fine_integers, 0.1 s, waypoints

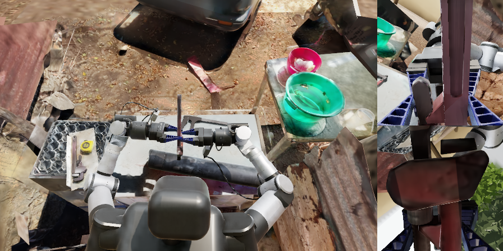R 407 -1 322, -2 99 -14, -82 6 57, 56. L 418 2 335, 0 -100 0, -85 0 53, 61. Camera 23 -49 1208, 45 1 -89, 3 -100 0
40734,-121,32200,-9458,17770,15564,5564,41764,213,33542,14211,-7899,7888,6070

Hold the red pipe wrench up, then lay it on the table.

40673,-89,32221,-9433,17769,15538,4012,41813,292,33536,14236,-7843,7903,3968
